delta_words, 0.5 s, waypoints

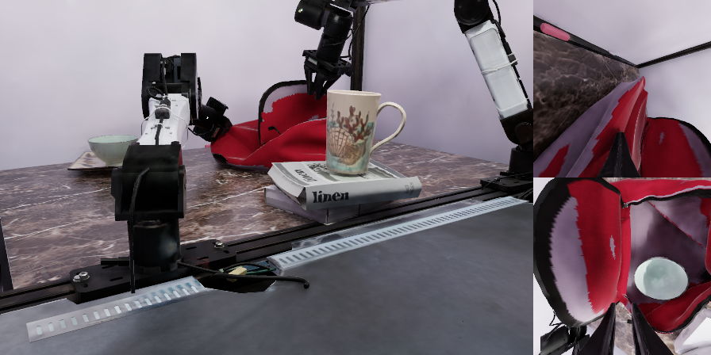R 118 90 1178, -26 92 29, 65 39 -65, 22. L -98 188 1271, 57 36 74, 49 -87 4, 0. Camera 269, 0 25 97, 100 1 0

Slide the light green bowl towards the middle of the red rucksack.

R right 12 down 9 near 18 tipnear 1 ccw 2 tipright 1 close 22 L down 3 tipaway 0
